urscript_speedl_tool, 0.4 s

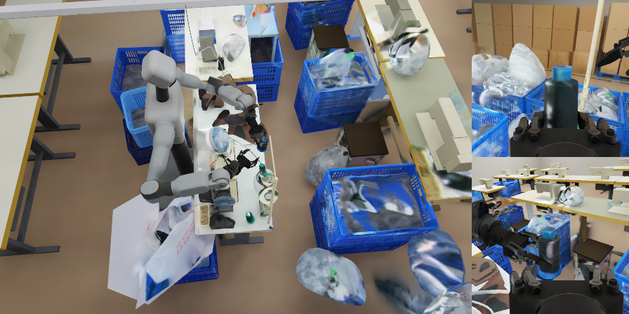R 82 1664 869, 57 43 70, 74 9 -67, 70. L 139 1731 962, 39 26 -88, -90 -8 -42, 51. Camera 2148, -1 89 45, 100 1 0

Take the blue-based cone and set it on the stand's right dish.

speedl(in_tool([0.026, -0.013, 0.019, 0.02, 0.00, 0.01]), a=5) # right
rq_move(51) # right
speedl(in_tool([0.000, 0.000, 0.000, 0.00, 0.00, 0.00]), a=5) # left
rq_move(225) # left
